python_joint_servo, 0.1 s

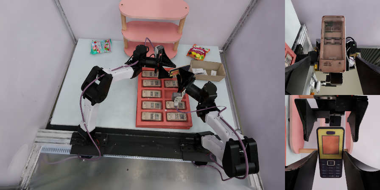R joints 11 56 21 34 -39 -90, 313 -163 250, 64 77 -1, 1 0 100, 49. L joints -35 121 85 33 59 -89, 331 -124 250, -7 -100 -2, 2 -2 100, 86. Camera -199 10 946, 47 1 -88, 6 -100 2
right.servo_j([0.185, 0.982, 0.370, 0.596, -0.682, -1.567])
right.gripper.move(0.049)
left.servo_j([-0.615, 2.112, 1.481, 0.582, 1.028, -1.558])
left.gripper.move(0.086)

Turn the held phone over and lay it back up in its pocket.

right.servo_j([0.181, 0.981, 0.374, 0.588, -0.678, -1.571])
right.gripper.move(0.005)
left.servo_j([-0.615, 2.110, 1.483, 0.578, 1.030, -1.560])
